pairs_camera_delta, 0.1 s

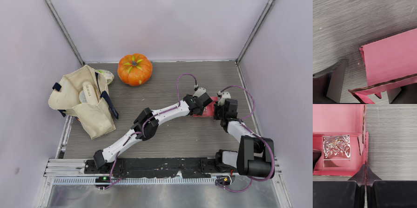R 352 47 1024, -2 -33 94, 100 -3 1, 0. L 224 28 1065, 19 -15 97, 95 27 -14, 65. Camera 962, -2 -50 -87

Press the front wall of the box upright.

R: position x=+2 y=-16 z=-7 rotation rx=+1.6 ry=+0.2 rz=-0.6 | L: position x=-5 y=+7 z=+6 rotation rx=-0.6 ry=-1.1 rz=+1.2 grip=-1
